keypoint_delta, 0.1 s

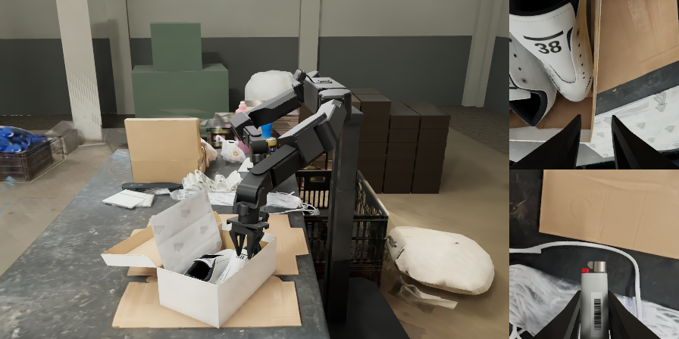R 30 712 1728, 8 96 -26, -98 3 -18, 24. L -28 644 1095, -11 97 -21, 87 -1 -49, 30. Camera 811, 0 34 94, 100 0 0

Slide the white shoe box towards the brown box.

R495485511491501501500500506 L500500500496500502504500498
